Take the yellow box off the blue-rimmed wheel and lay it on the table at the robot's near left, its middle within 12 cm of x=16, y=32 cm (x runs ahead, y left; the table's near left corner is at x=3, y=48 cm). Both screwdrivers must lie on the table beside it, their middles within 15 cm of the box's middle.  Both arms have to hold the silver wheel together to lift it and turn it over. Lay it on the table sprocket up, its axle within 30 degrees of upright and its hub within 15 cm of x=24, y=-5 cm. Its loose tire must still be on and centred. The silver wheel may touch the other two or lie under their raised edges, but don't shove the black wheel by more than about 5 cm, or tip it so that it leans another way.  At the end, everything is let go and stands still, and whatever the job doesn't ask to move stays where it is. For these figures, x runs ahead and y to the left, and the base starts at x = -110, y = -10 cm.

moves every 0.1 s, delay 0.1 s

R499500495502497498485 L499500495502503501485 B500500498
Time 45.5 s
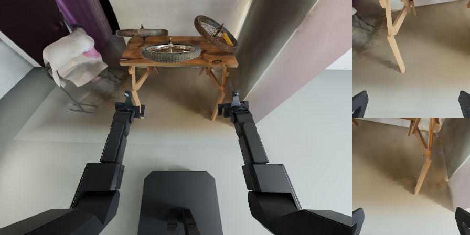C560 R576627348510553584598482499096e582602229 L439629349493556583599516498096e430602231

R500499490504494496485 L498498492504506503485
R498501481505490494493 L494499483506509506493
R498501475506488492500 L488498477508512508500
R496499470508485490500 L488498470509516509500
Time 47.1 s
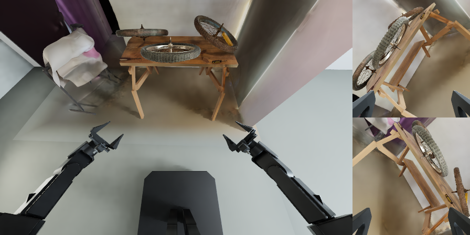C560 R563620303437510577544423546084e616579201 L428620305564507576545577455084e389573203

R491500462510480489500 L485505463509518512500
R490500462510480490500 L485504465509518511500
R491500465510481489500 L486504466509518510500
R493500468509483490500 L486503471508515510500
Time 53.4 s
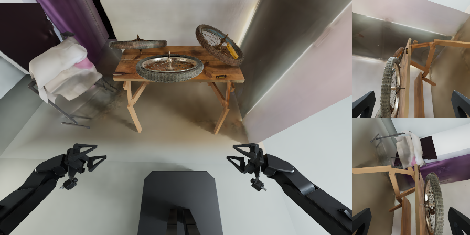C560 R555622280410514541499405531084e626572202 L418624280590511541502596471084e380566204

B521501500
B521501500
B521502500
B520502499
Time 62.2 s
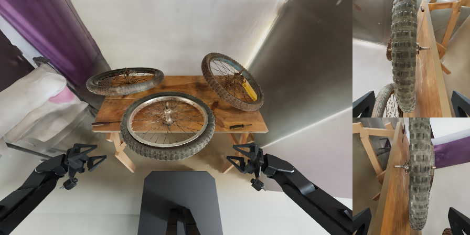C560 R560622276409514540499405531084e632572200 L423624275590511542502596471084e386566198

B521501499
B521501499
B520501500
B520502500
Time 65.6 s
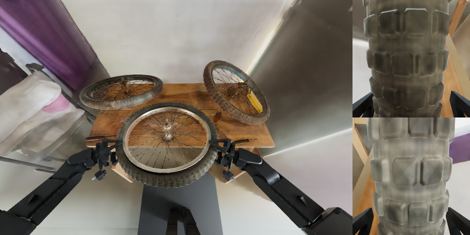C560 R534628285410514542500405531079e614587205 L441629287591515538498595468080e384575209

R496499501 L507499501
R496500501 L506499501
R497499501 L503500501
hold
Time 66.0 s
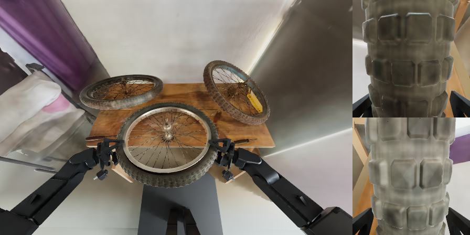C560 R533627285410513542501405531079e613587205 L442629287592513538499595469080e384575209

hold
hold
hold
R500500500500500500460 L500500500500500500460
R499500500500500500460 L500500500500500500460
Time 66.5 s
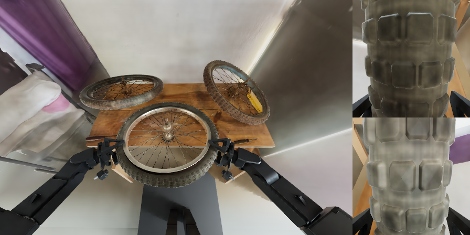C560 R533627285410513542500405531065e613587205 L443629287592513538499595469065e384576209

R499500500500500500460 L500500500500500500460
R500503499499500500460 L500504498498500500460
R501505499499500499464 L501505497498500500464
R501505499499500499465 L501504497498500500465
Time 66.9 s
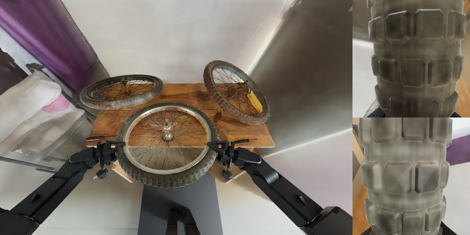C560 R533626285410512542501404529035e613587206 L442628288592512538500595470036e384575209

R501505499499500499465 L501504497498500500465
R501505499 L501505497498500500465
R501499499 L500499497
R501493499 L500492497
R504482498496500499490 L503482496496500500490
R505470497495500501490 L506471497496501500490
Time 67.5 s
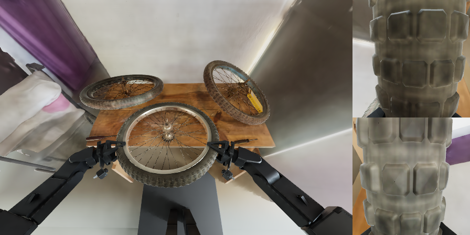C560 R534624286411517542499406534035e617584206 L443625288591515539500594465036e382572209

R510458494493499501490 L512461494494502499490
R514452490492499501490 L516456492492502498490
R516448491491498501490 L519452492491503498490
R516448493491498501490 L519451494491503499490
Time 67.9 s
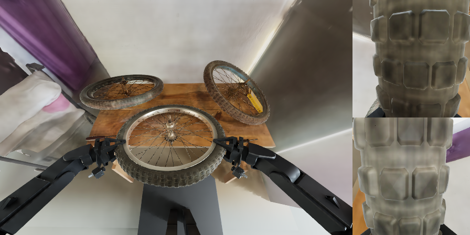C560 R539612284411524540499413549035e625575207 L449615286591519537502587451035e376563209

R515446499490498502490 L518447499490503500490
R515445502489498502490 L517445501489503500490
R512449507489498502490 L514448505489503500490
R510453511489498501490 L511452507488502500490
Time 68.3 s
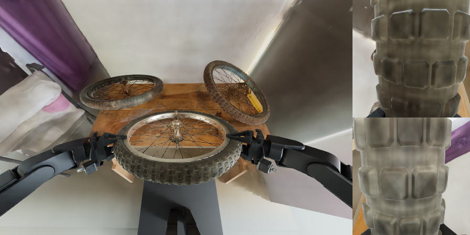C560 R545596284411531532500427569035e635561211 L455599285591527532502573431036e370552214

R508457514489498501490 L508455512489502501490
R507460514488499501490 L507458513488503501490
R505463516488499502490 L506461515488503501490
R505467516488499502490 L505463516488502501490
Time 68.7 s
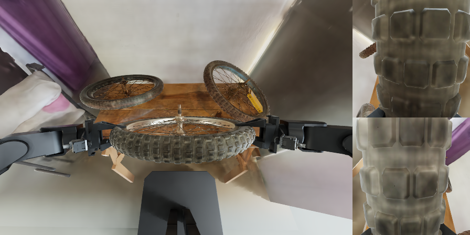C560 R548584288410536523500446584035e640552221 L458586289590536523501553415036e367545224

R504470517487500501490 L504467515488502500490
R502472516487500501490 L503470515488502499490
R502475516487500501490 L503473516487502499490
R503477515486500501490 L503474516486501499490
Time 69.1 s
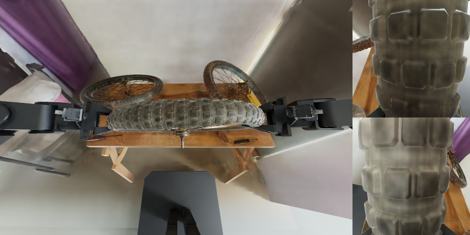C560 R549576293410540514501469595035e641547231 L459577294590542512498531405035e367543235

R503478516486501501490 L503477516486501498490
R504481515486501500490 L503481516486501497490
R504486514488501501490 L504486515487500497490
R504490512490501501490 L504490513489500497490
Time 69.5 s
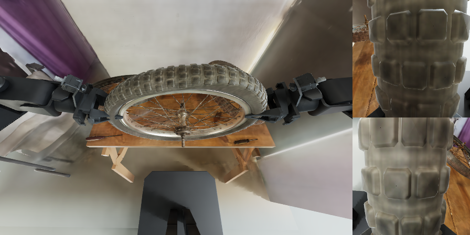C560 R550571297409542505502492600035e641543239 L460572299589545501498508400035e368541244

R503497509494500501490 L503497509494500497490
R502502507498500501490 L502502507498500497490
R501503505 L500502504
R500503503 L499501503
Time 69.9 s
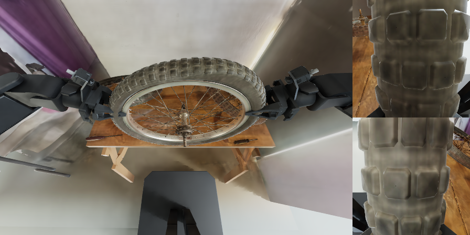C560 R551573299410543502501499600035e641542242 L461574301590544498497501400035e369542248

R500502503 L500500502
R500501503 L500498503
R500500503 L500497503
R500500503 L500496503
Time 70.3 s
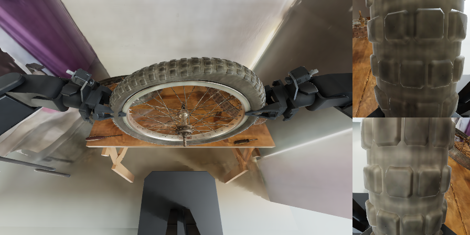C560 R551573299409542501501498600035e640543243 L461574301590543497496501400036e369543249

R500500503 L500496503
R500500502 L500497503
R500500502 L500497503
L501497502
hold
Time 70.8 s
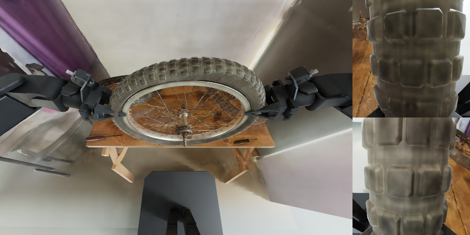C560 R551573299409542501501498600035e640543243 L461574301590543497496501400036e369543248

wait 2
L500500500500499500527
L500500500500499500527
L499500501500500501524
L499503498499501501505
